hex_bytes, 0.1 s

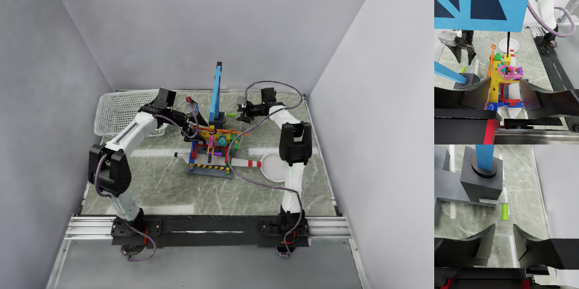R 131 875 693, -84 47 27, 11 -34 93, 44. L -36 722 484, 96 27 -10, -10 -3 -99, 72. Camera 952, 2 86 50, 100 -2 0

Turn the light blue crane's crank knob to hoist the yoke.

8008008008008008007AF7FC8327BD8898277E92CB
